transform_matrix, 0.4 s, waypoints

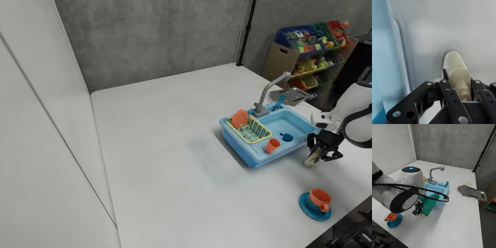R 450 -169 43, 0 0 -100, -99 12 0, 26. Camera 285 537 640, 66 -36 -66, -47 -88 2
matrix: -0.118 -0.993 -0.003 0.450 -0.993 0.118 0.000 -0.169 0.000 0.003 -1.000 0.043; gripper: 0.026

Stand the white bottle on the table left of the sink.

matrix: -0.119 -0.993 -0.007 0.442 -0.993 0.119 0.005 -0.112 -0.004 0.007 -1.000 0.090; gripper: 0.000
